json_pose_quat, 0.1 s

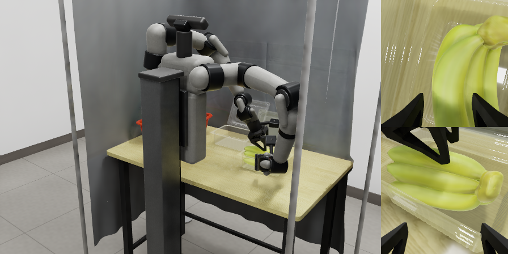R 283 -236 73, 73 58 -38, 62 -78 0, 70. L 380 -163 94, 30 -36 -88, -92 -35 -17, 45. Base. Camera -1159 -1065 823, 71 62 -34, 66 -75 0
{"right": {"position": [0.283, -0.236, 0.073], "rotation": [0.185, -0.784, -0.271, -0.527], "gripper": 0.070}, "left": {"position": [0.380, -0.163, 0.094], "rotation": [0.062, 0.787, -0.566, 0.236], "gripper": 0.045}, "base": [0.000, 0.000, 0.000]}

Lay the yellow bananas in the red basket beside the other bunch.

{"right": {"rotation": [0.186, -0.783, -0.271, -0.527]}, "left": {"position": [0.384, -0.165, 0.087], "rotation": [0.060, 0.789, -0.563, 0.238]}}
